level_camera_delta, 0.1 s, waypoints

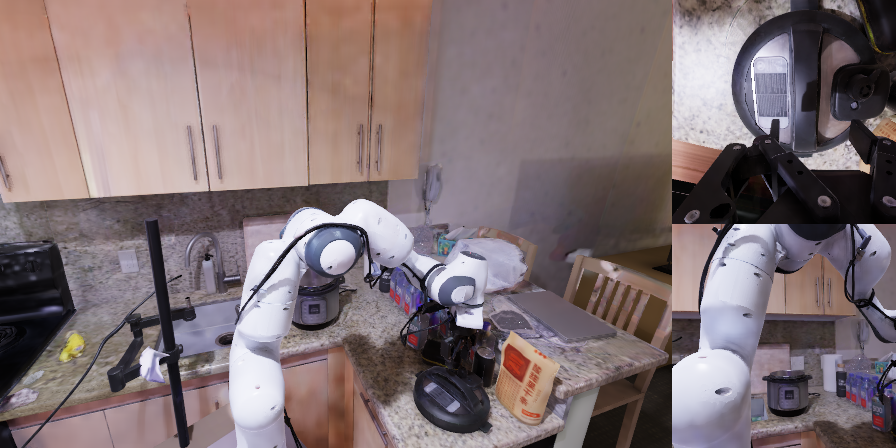R 364 678 793, -2 100 0, 85 1 53, 66. Camera 836, 0 29 96, 100 0 0

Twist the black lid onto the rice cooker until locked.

R498563501499497498501
